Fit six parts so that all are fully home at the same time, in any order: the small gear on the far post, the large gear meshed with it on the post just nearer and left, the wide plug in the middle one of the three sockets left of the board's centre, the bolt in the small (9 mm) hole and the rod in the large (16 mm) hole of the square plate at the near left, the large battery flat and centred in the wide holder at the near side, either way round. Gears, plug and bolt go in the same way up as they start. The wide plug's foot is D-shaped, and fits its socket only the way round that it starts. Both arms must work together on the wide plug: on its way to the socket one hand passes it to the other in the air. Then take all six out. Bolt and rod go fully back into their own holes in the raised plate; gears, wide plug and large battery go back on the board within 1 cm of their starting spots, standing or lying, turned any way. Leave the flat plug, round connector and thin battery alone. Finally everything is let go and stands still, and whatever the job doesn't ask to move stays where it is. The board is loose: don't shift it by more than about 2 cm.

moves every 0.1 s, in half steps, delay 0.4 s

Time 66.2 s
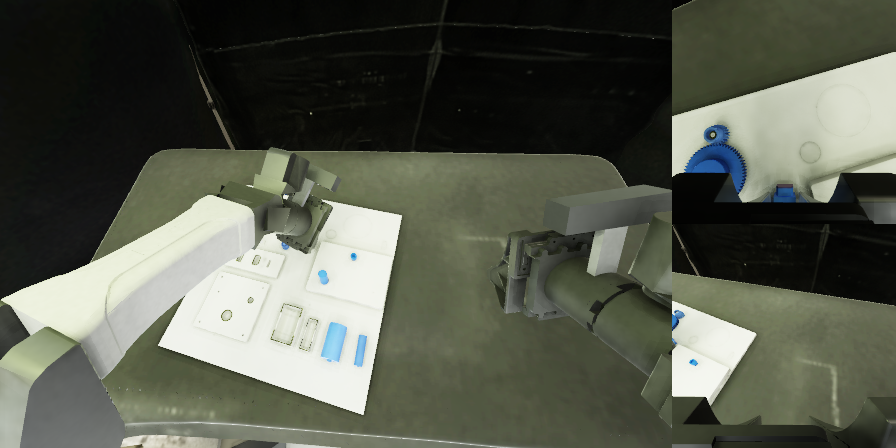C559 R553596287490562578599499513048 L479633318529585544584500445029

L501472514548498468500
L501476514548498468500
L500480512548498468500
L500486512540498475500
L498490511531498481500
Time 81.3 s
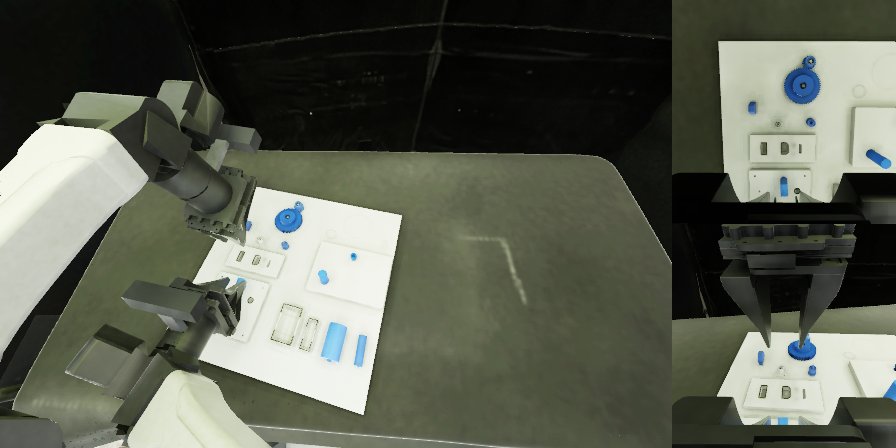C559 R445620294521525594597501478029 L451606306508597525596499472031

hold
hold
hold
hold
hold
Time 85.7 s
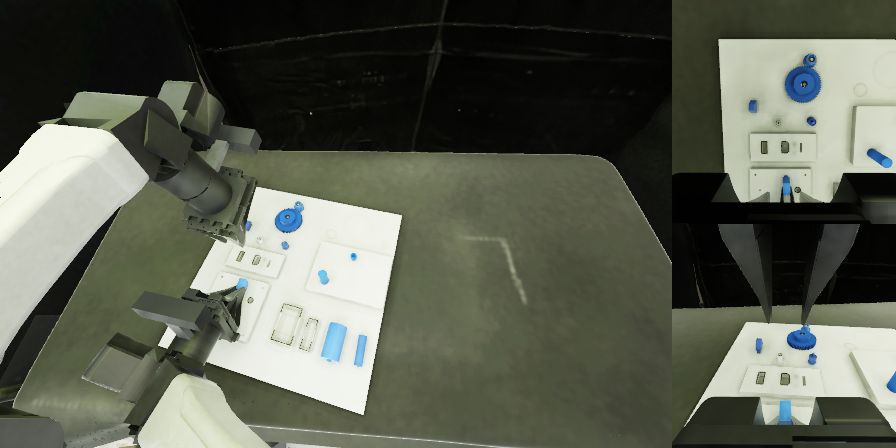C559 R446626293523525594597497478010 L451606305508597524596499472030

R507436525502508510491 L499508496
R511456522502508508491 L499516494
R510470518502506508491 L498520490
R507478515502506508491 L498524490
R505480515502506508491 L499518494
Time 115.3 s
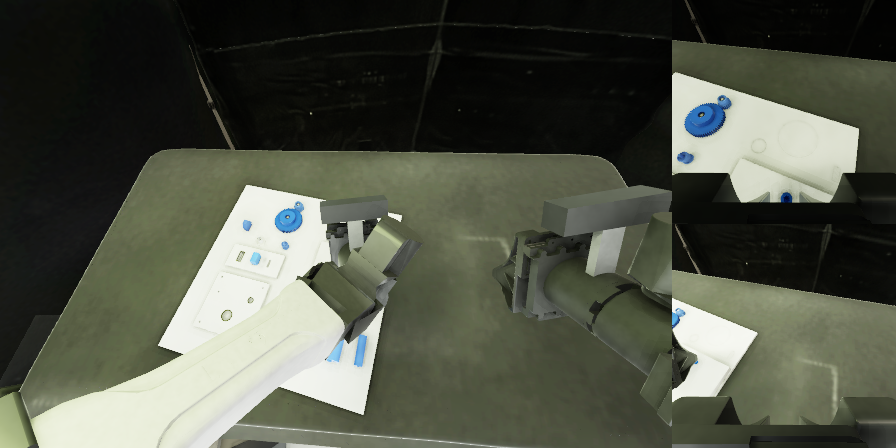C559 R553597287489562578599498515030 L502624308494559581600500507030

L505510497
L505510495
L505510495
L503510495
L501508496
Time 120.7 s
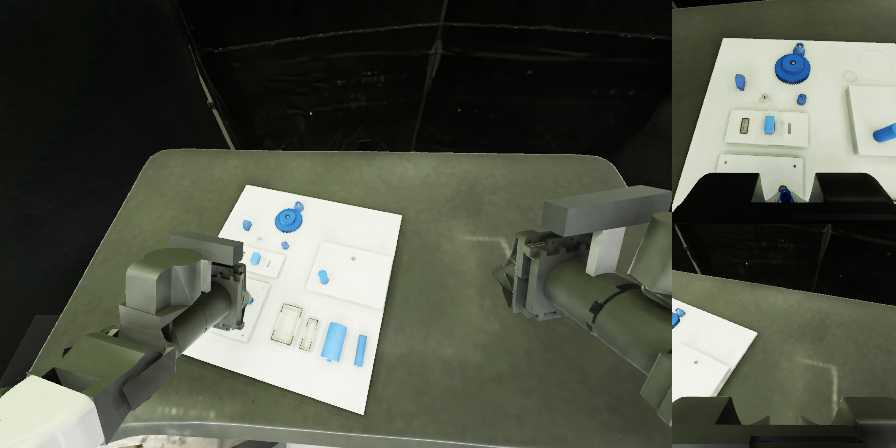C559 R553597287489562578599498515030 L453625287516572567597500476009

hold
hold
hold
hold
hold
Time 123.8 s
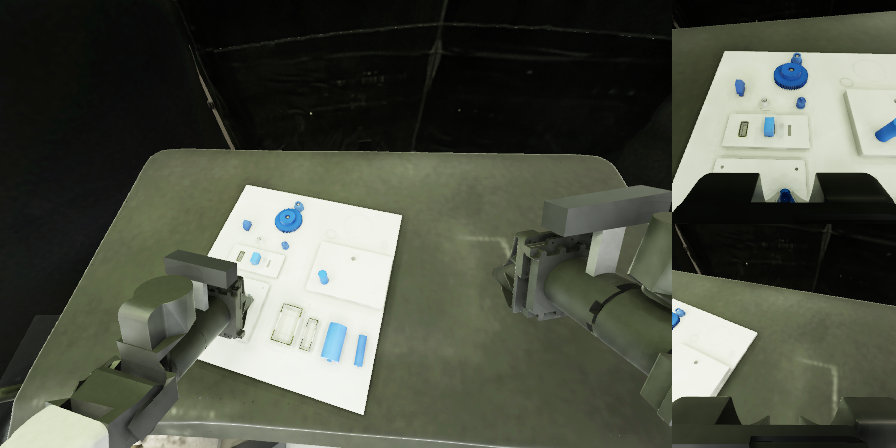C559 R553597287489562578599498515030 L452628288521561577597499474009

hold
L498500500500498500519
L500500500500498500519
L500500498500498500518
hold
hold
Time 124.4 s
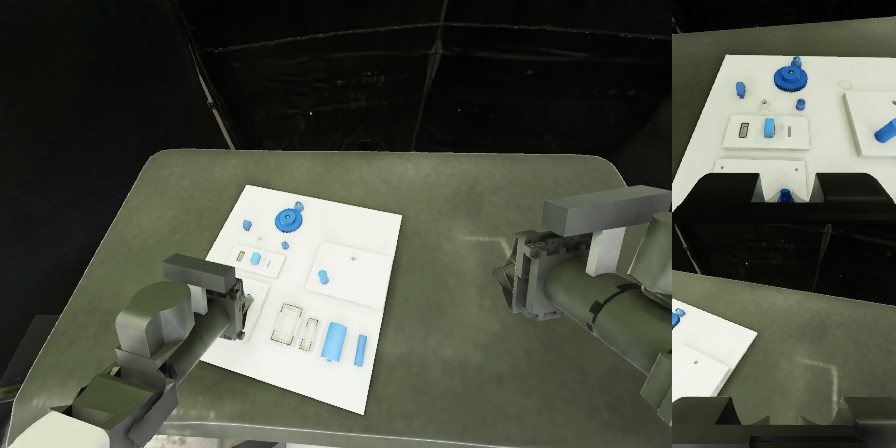C559 R553597287489562578599498515030 L452628288521559578597499474009

L500496502
L500476502
L500454502
L500448502
L501446504
L522438508496504501500
L542432506491508504500
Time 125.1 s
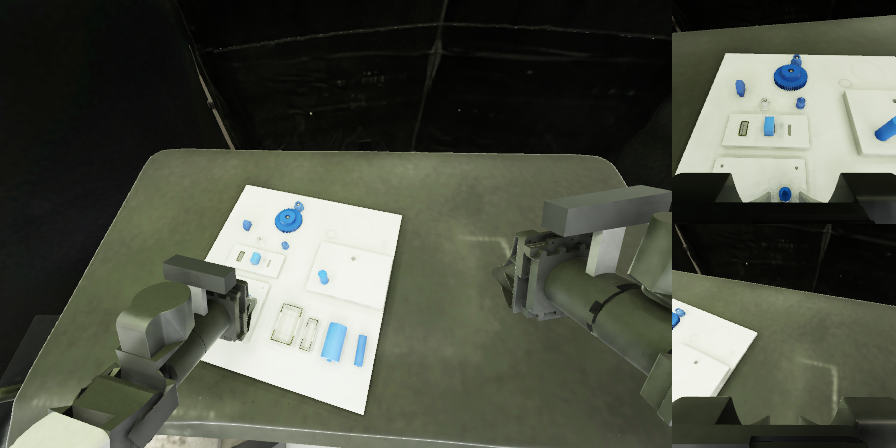C559 R553597287489562578599498515030 L452629287521559578597499474029

L561428508485514505500
L575436507479518508500
L567462500473516510500
L564492495466516513500
L565504489462518516500
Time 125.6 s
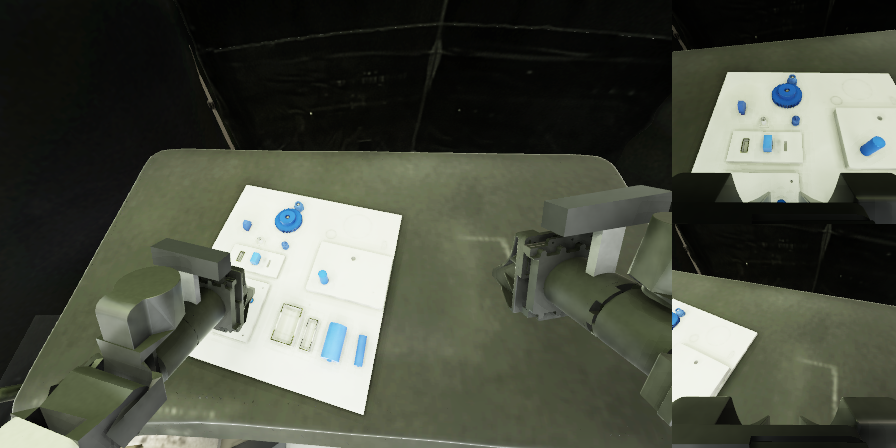C559 R553597287489562578599498515030 L454620289522557579596500473029

L561504489464518515500
L568500492468518515500
L572502493470520514500
L572506493472520514500
L557536488476516513500
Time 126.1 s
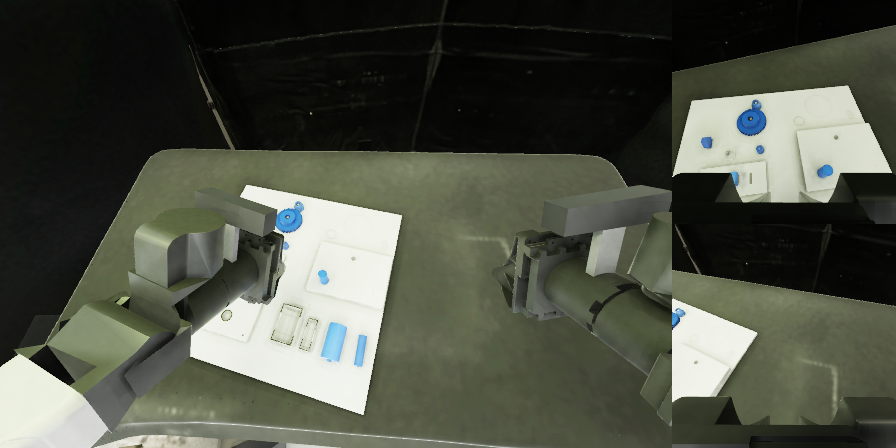C559 R553597287489562578599498515030 L471607295532564570591500459029

L540566484478512511500
L523572481482508510500
L515572485485506507500
L512564487491506504500
L511560492496504501500
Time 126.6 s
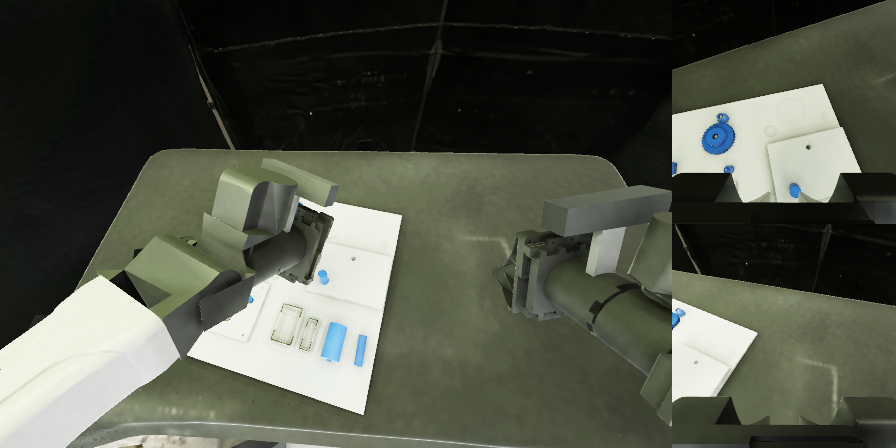C559 R553597287489562578599498515030 L485607298535573559587500450029

L512554498
L514546499
L515536503
L515530501
L514528499
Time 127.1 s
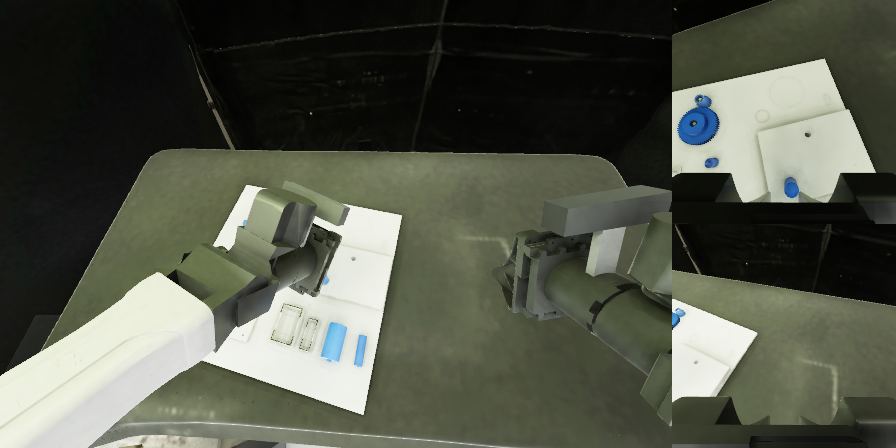C559 R553597287489562578599498515030 L486618296532578554586500449029

L514530497
L514532497
L511532496
L511526494496504501500
L511520494496504501500
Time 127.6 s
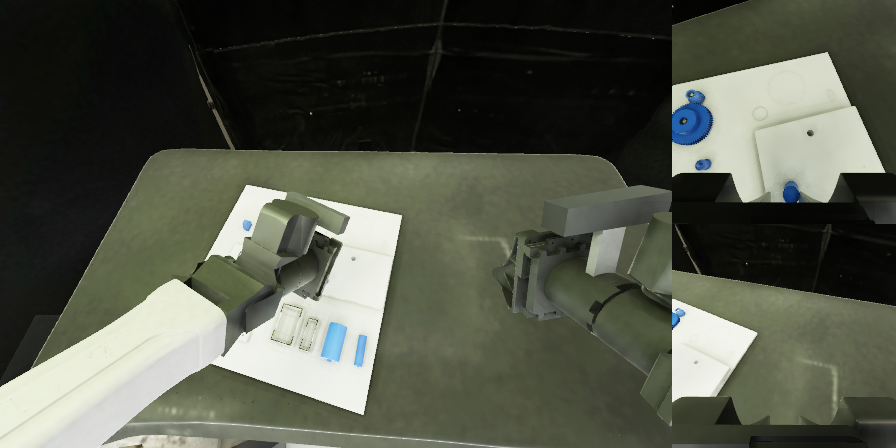C559 R553597287489562578599498515030 L486624296533577555586500449029

L511516494
L511516494
L511516494496504501500
L511516492496504501500
L509514492
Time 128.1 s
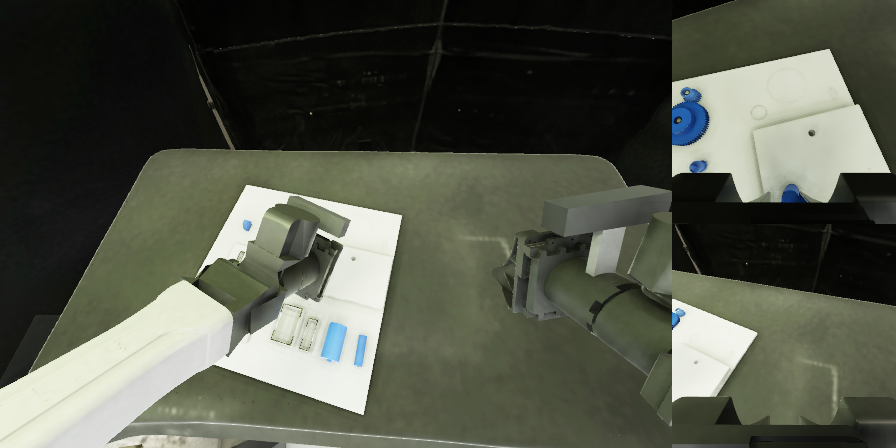C559 R553597287489562578599498515030 L486626297533577555586500449029

L507508494
L504502497
hold
hold
L504500497
L504500497
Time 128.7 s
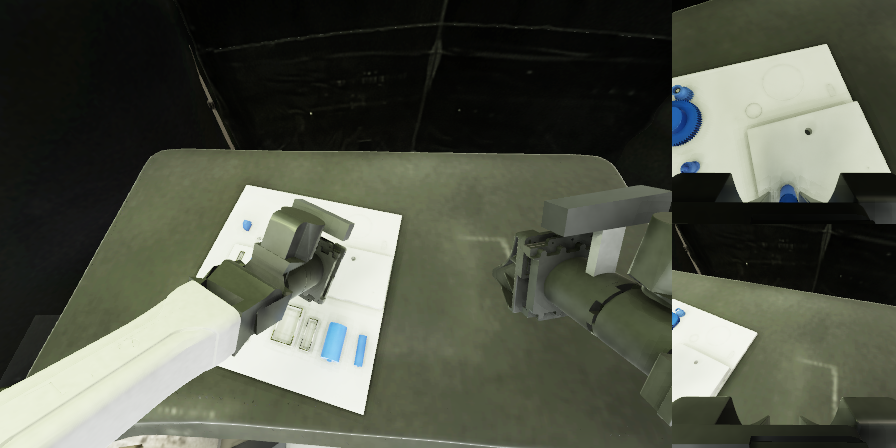C559 R553597287489562578599498515030 L487628296533578553585500448029

L504502497500500500471
L504502497500500500471
L502500500500500500485
L502502498498500500487
L502500498500500500487
L502500500500500500487
L500474498
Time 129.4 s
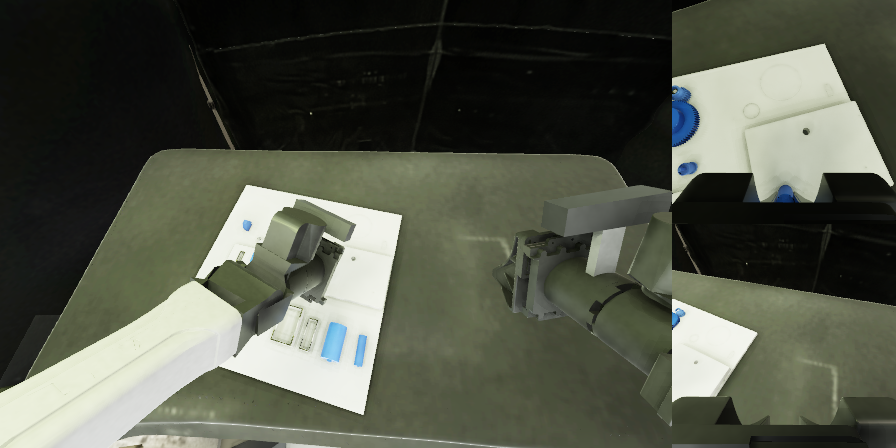C559 R553597287489562578599498515030 L488628296533578553585500447014

L500446498
L500436498
L500426498
L471426490500494500490
L443424483500488500490
L440428484500488498490
L422440477498482500490
L404460471494476501490
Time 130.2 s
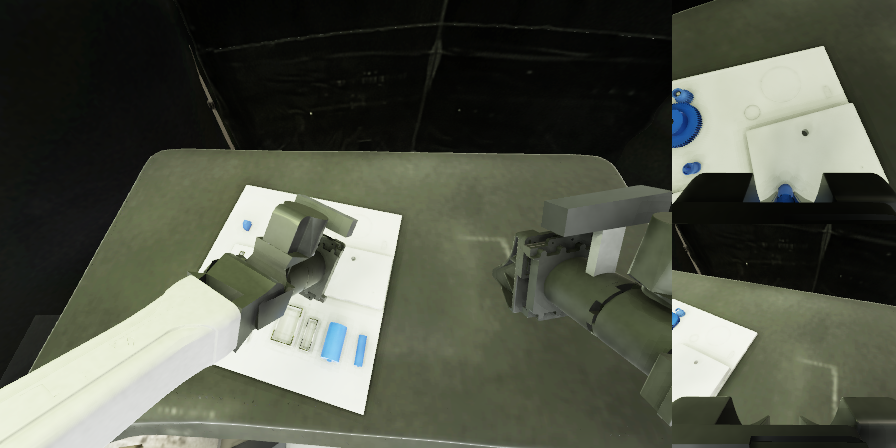C559 R553597287489562578599498515030 L488626296533579552585500447013

L398474462491476504490
L393478457489472504490
L393478457489470504490
L397478458491470504490
L395482456491470504490
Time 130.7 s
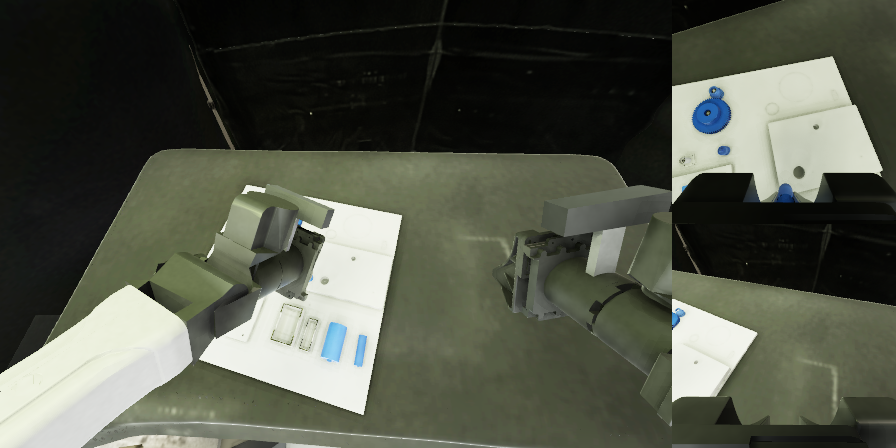C559 R553597287489562578599498515030 L479617294530578555588499453013

L395486454491470504490
L399490455489470504490
L401498455491472506490
L408502458491476506490
L416506458493480506490
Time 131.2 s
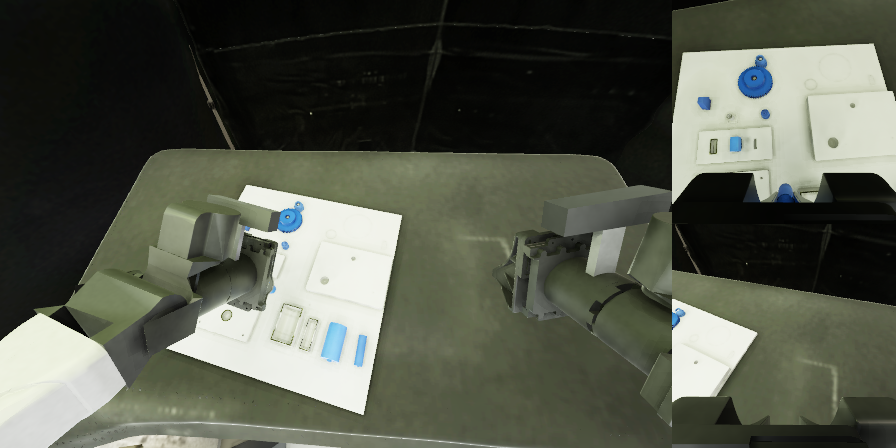C559 R553597287489562578599498515030 L463615289521581555594498467013

L430500465495484505490
L452506473496490503490
L467510480499494504490
L474514485
L478508494
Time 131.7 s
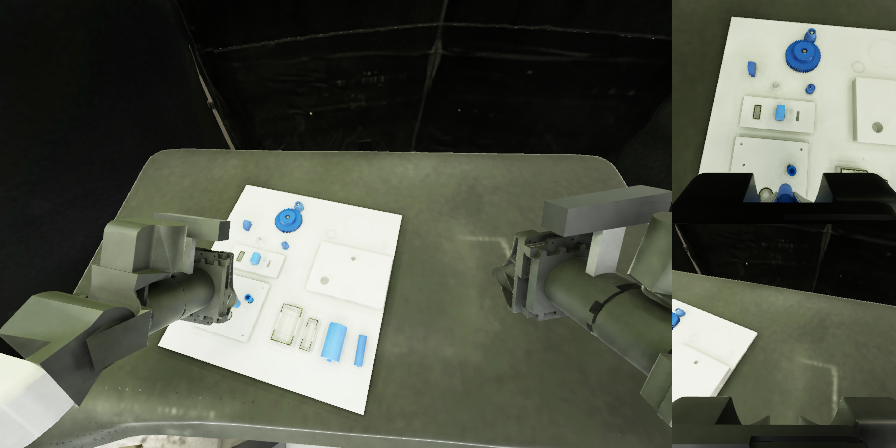C559 R553597287489562578599498515030 L448618284512583554598498482013

L480500504507496503490
L482496512509496502490
L480500512509496502490
L480504510509496502490
L479504506507496503490
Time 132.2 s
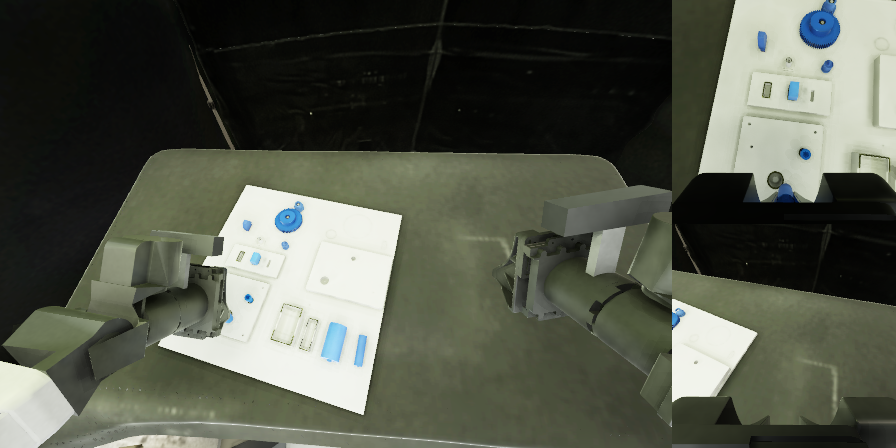C559 R553597287489562578599498515030 L444623279510586550599498484013

L481498508507496503490
L482492510507496503490
L482490510506496501490
L481490508504496501490
L481492506
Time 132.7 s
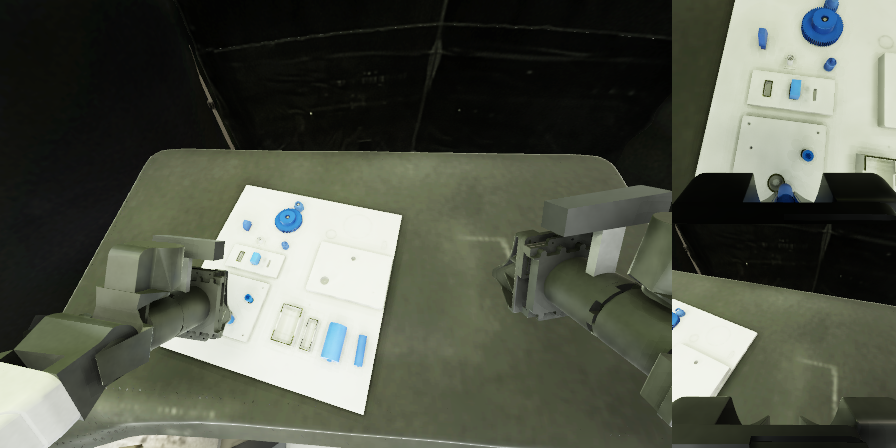C559 R553597287489562578599498515030 L444625279510586551599498484013

L487492505
L493492504
L496492503
L498492502
L500492502
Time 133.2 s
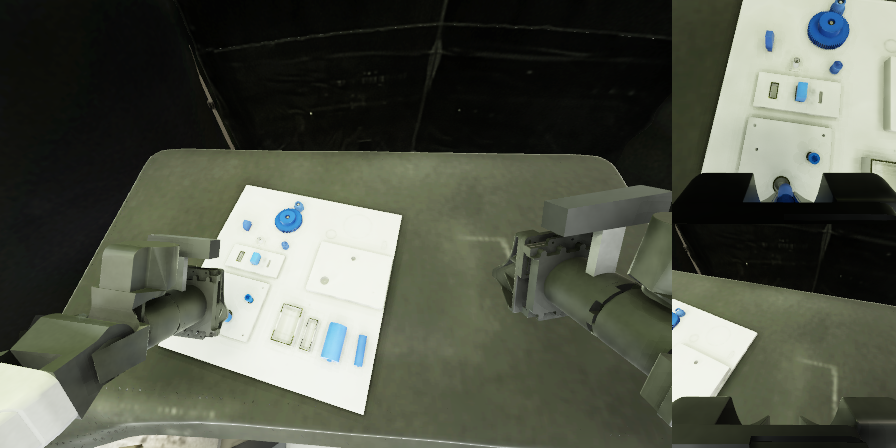C559 R553597287489562578599498515030 L442625280509585552599498486013

L500492502
L500492502
L500494502
hold
hold
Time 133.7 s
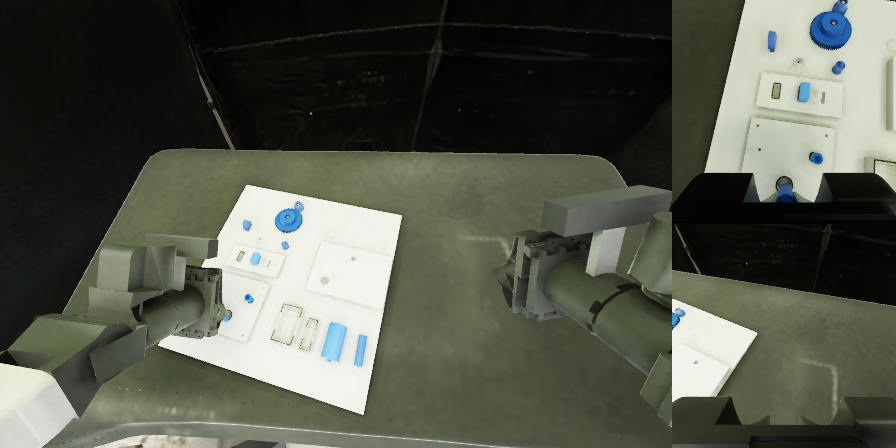C559 R553597287489562578599498515030 L442625280508585552599499486013

hold
L498502500
L498504500500500502490
L498506500
L498508500
L500510500
L500512498
L499514496
L499516496
L499518494
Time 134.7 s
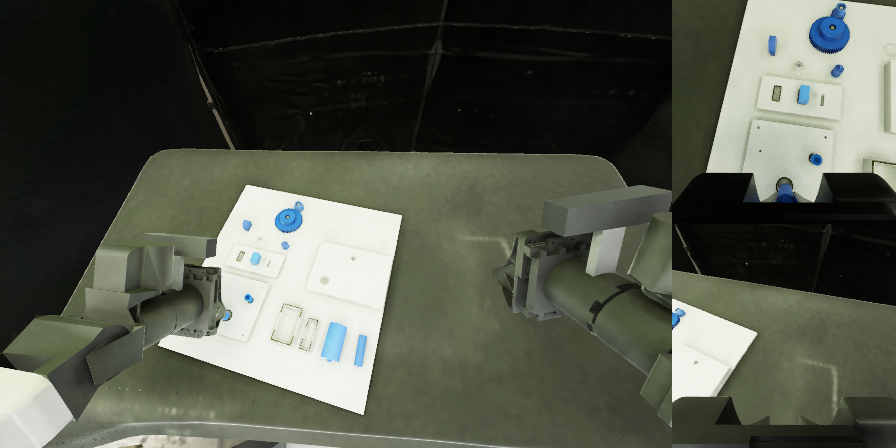C559 R553597287489562578599498515030 L442624281509584553599499486013

L499518494
L499520494
L499518496
L500518498
L500518498
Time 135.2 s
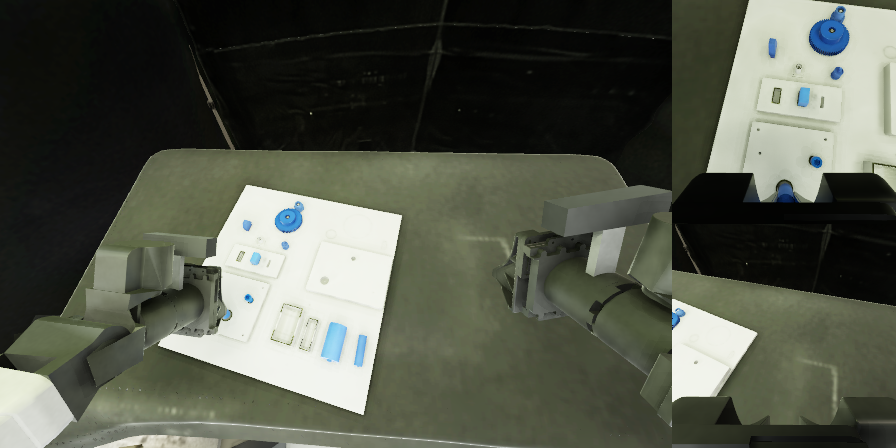C559 R553597287489562578599498515030 L442625281509584554599499486013

L500520498498500500490
L499520496
L499520494502500500490
L499520494506500499490
L499516494508500498490
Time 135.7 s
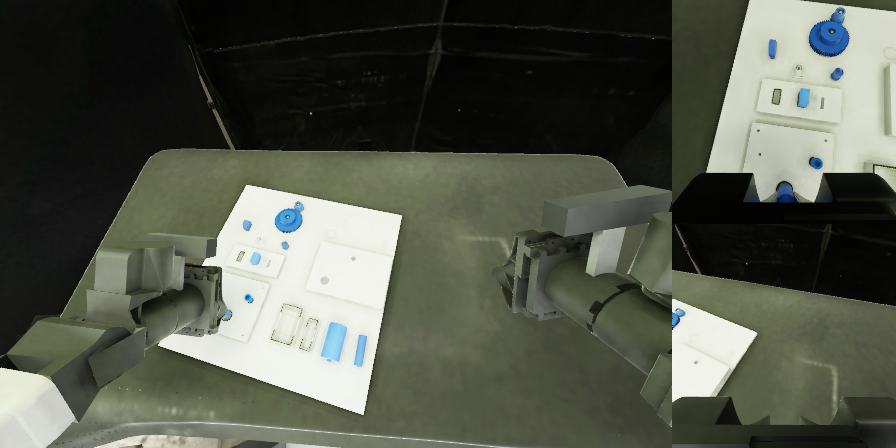C559 R553597287489562578599498515030 L442625282509583555599499486013

L497512495510500500490
L497514495508500500490
L497516496506500501490
L497516496
L499516496
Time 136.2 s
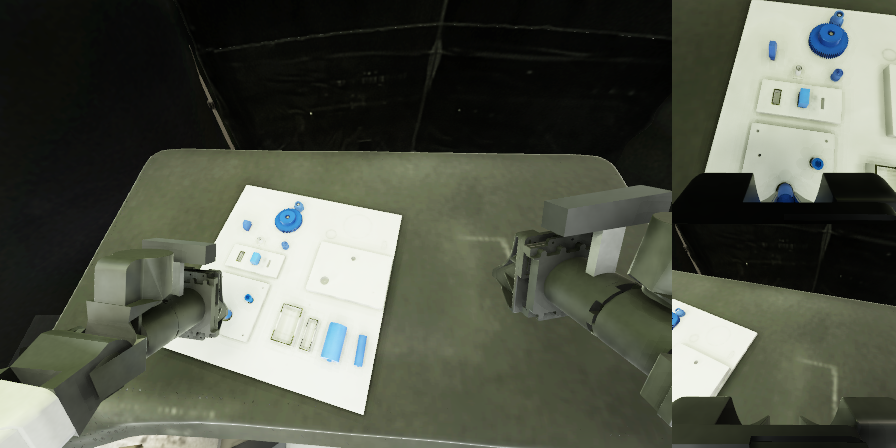C559 R553597287489562578599498515030 L442626281509581558599499486013

L499516494
L499516494
L498516492
L498516490
L498516490
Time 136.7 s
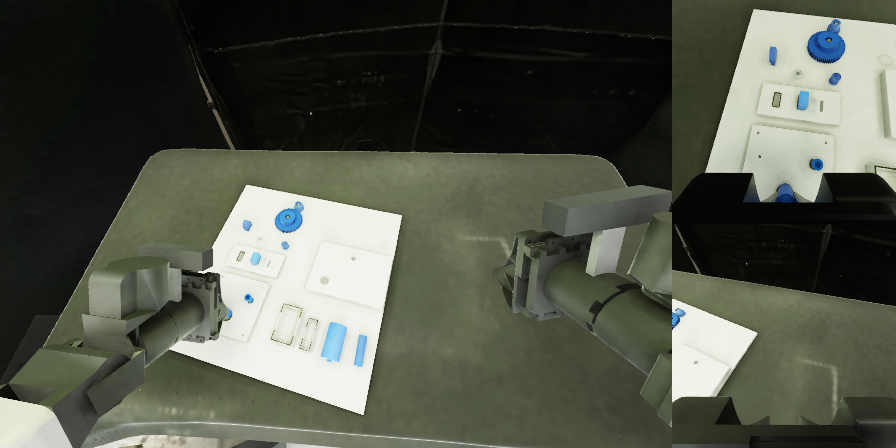C559 R553597287489562578599498515030 L442626282510577562599499486013

L498516490
L498516490
L498516490494500501490
L498514488494500501490
L498514488494500501490
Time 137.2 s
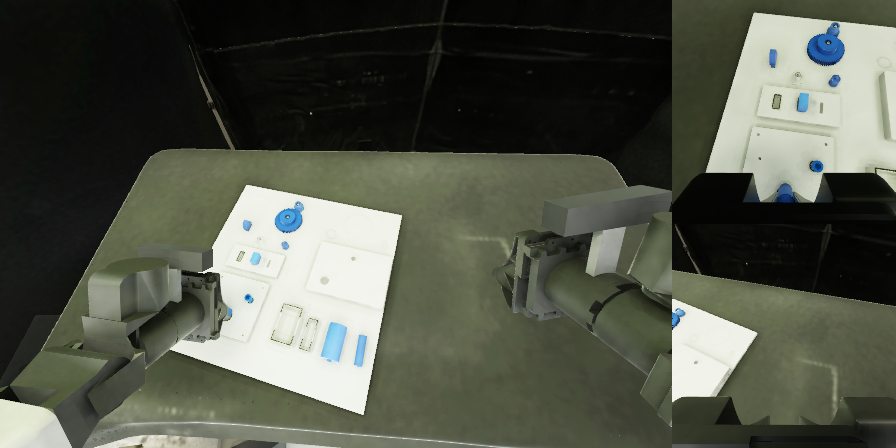C559 R553597287489562578599498515030 L442626282510577564599499486013

L498516488494500501490
L498508490
L499500494496500501490
L499488496
L500476500500500500490
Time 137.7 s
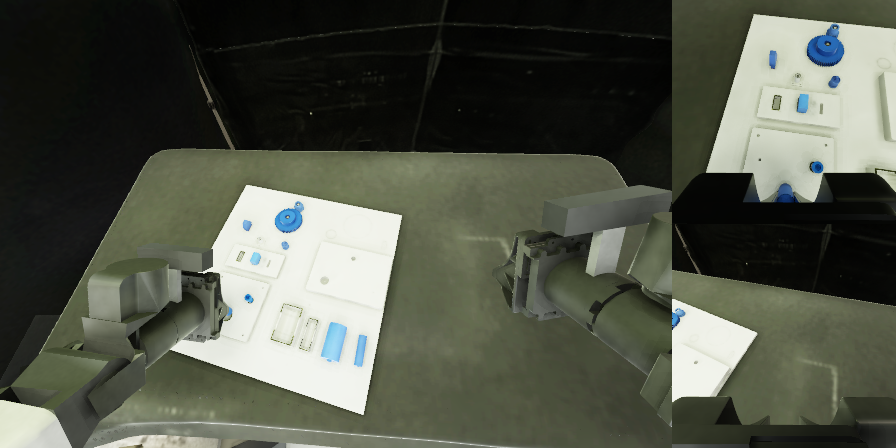C559 R553597287489562578599498515030 L442626282510576564599499485013

L500470500
L500466500
L500466500
L501466504
L501466506
L502466508
L502466508
L502466508
L502468510
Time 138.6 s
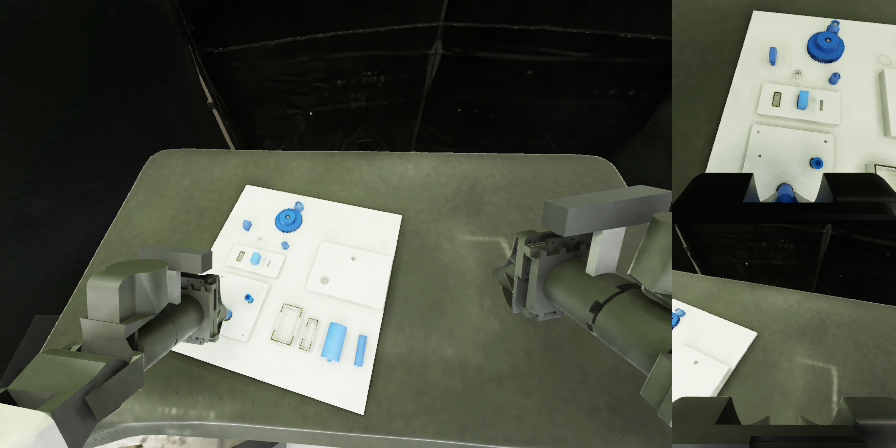C559 R553597287489562578599498515030 L442626281510577563599499485013

L501480506
L500494500
L499504496
L500504498
hold
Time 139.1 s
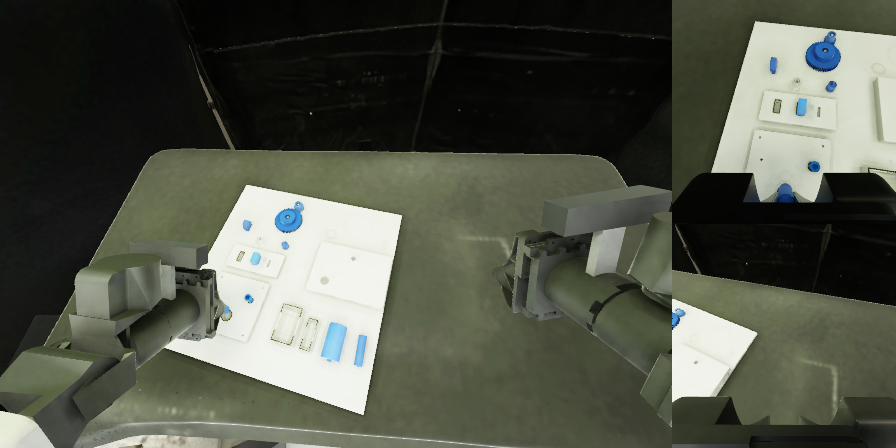C559 R553597287489562578599498515030 L442622282510576565599499485013

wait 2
L499504496490500502490
L498508492482500502490
L498512490476500503490
L498522488472500504490
L496530482476500503490
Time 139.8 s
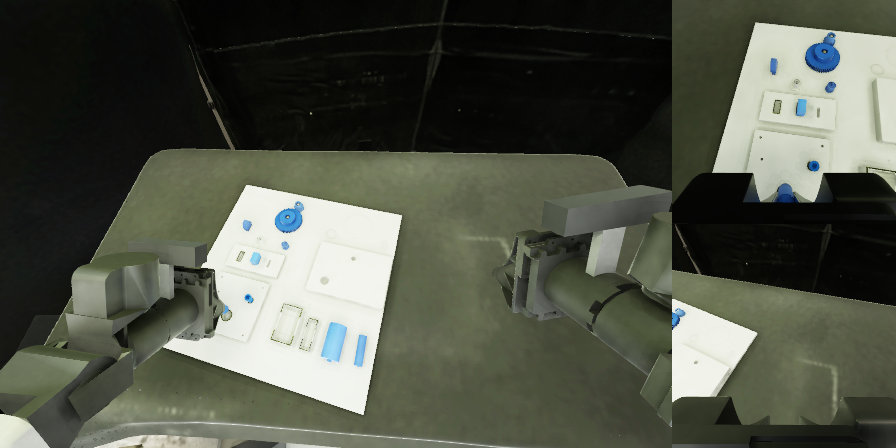C559 R553597287489562578599498515030 L442622282510576564599499485013

L496530482482500504490
L497524486488500502490
L496520493492500502490
L499518494492500502490
L499518494494500501490
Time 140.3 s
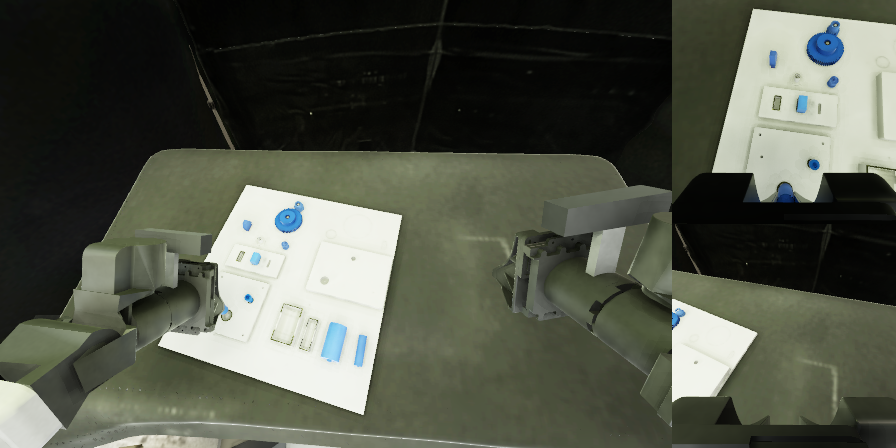C559 R553597287489562578599498515030 L442622282509582557599499485013

L499518494494500501490
L499518494494500501490
L499516494
L499512496
L499506496
L499504496
L499504496
